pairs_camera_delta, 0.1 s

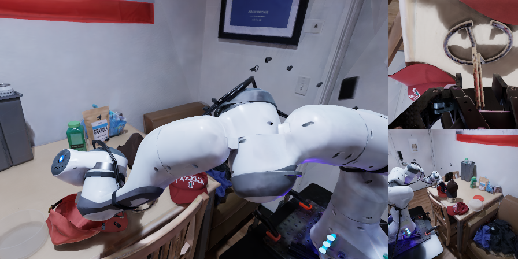R -240 233 845, 29 45 85, -86 -27 44, 43. Camera 691, 7 -90 -43

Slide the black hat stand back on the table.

position x=+6 y=+9 z=+28 rotation rx=+0.3 ry=-1.4 rz=-0.5 grip=-1
